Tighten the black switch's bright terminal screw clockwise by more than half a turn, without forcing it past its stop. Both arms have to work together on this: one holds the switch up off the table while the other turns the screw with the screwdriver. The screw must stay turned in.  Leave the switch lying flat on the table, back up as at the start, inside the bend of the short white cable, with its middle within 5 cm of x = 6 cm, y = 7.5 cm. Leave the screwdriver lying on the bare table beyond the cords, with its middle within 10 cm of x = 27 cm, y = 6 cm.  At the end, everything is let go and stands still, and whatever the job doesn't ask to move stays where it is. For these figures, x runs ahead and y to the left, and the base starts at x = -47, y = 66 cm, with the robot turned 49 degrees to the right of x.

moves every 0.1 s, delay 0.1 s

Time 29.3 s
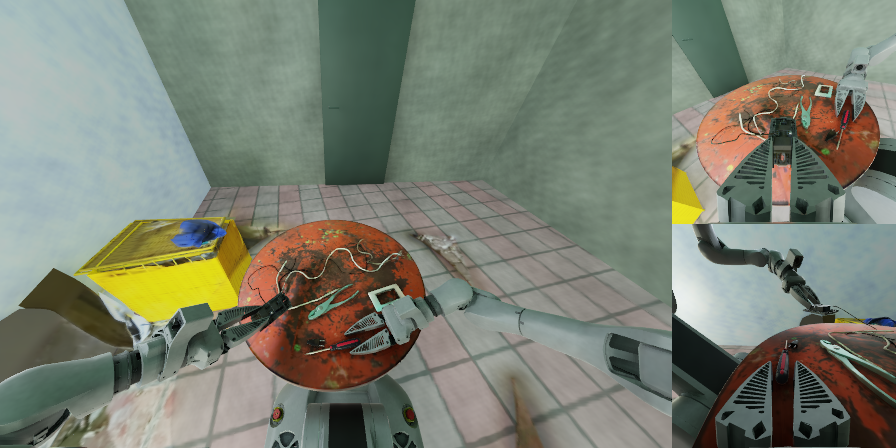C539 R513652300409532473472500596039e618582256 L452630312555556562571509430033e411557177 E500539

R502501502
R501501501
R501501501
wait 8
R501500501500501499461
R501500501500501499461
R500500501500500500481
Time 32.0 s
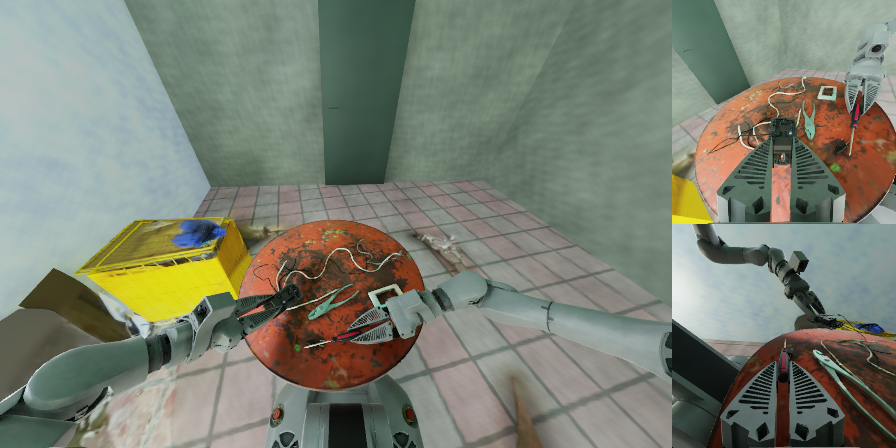C539 R515640303409537481476491597020e627571252 L460629320552555565568518429033e409561182 E500539

R511459501518506493490 L512495515503501503490
R510467500520506493490 L512495515503501503490
R508486494511504495490 L507497509
R506495485513507494490e499493442 L507496509502501502490
R507493483520509492490e489514411 L510497512503501503490
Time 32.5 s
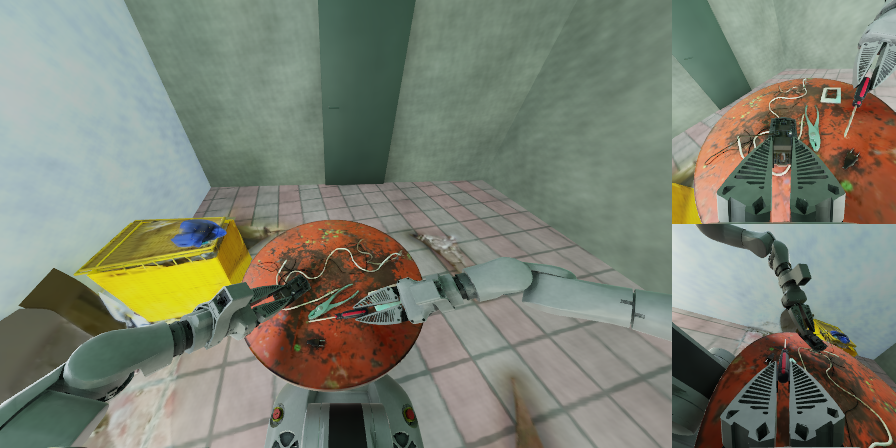C539 R518623309412547500482466592020e636554241 L466627326551555566567524429033e407565187 E500539

R509488485526512490490e480521389 L512495514503501503490
R518485491531516488490e473517373 L512495514503501503490
R530488499535521486490e467506365 L512495515504501503490
R538492503536523485490e462492367 L512495515504501503490
R537494501533522485490e459481380 L512495515503500503490
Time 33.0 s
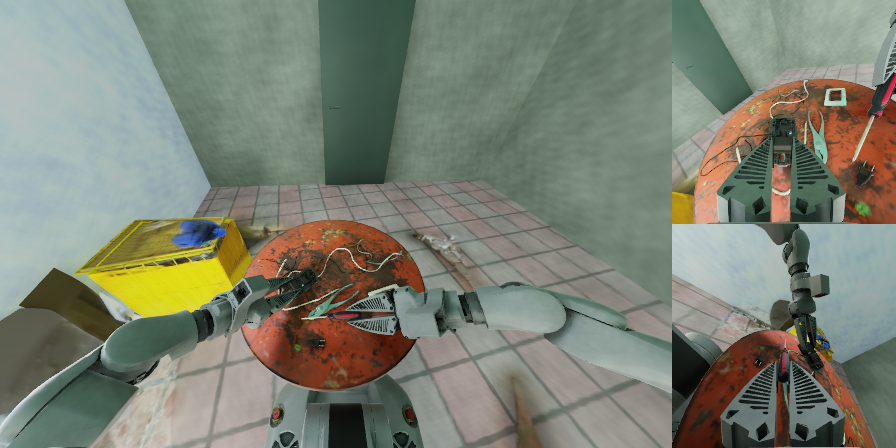C539 R514618306416549523484437576020e630562216 L473626333550554568564530429033e404569194 E500539

R527493498529519488490e457475402 L512494515503500503490
R514493498526515491490e459477426 L511494516504501503490
R506496498524512493490e462482445 L511494516504501503490
R504497500523510494490 L511495515503501503490
R504499502522509494490 L511495516503501503490
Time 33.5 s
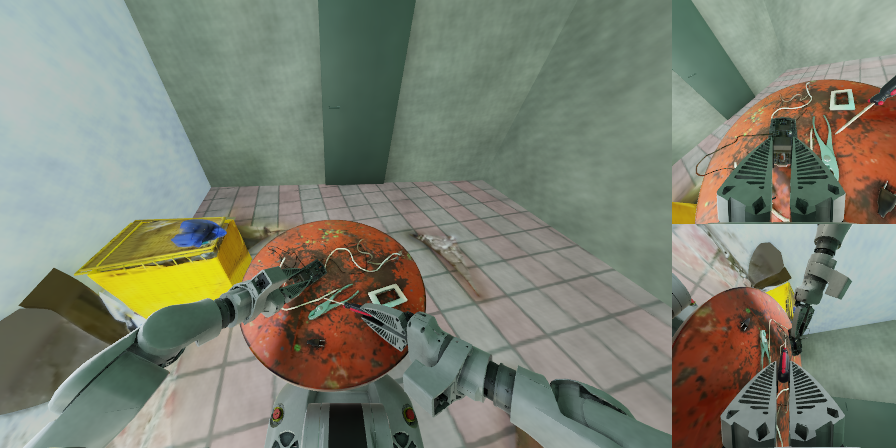C539 R522616307436540566484410540020e612555178 L479624339548553570562537430033e402574203 E500539

R505504505521509494490 L511494516504501503490
R505506508521510494490 L511494516504501503490
R506506512522510493490 L510495515503500503490
R507506513523510493490 L509495516503500503490
R505507516523509493490 L507495513503500503490
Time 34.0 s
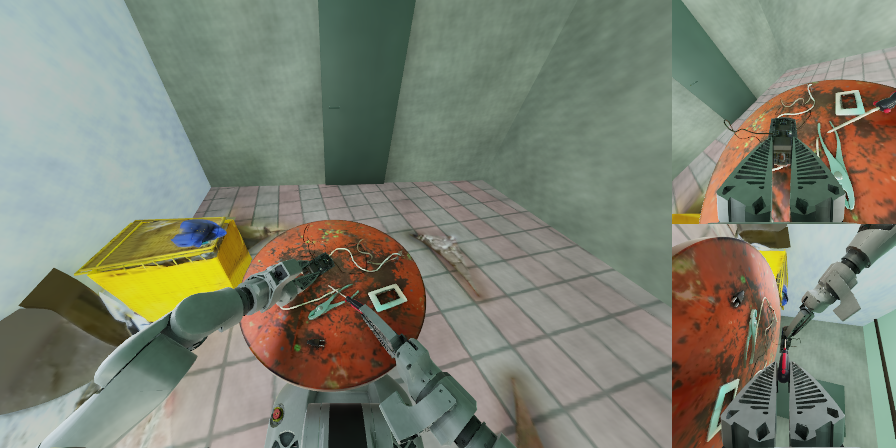C539 R522617308451516586475403504020e593559168 L486622346547551572558543431033e401579213 E500539

R502508519523509492490 L503496509502500502490
R496505523517506492490 L501497505
R491503526511503493490 L500498502
R490499521507501495490
R492499516504501496490
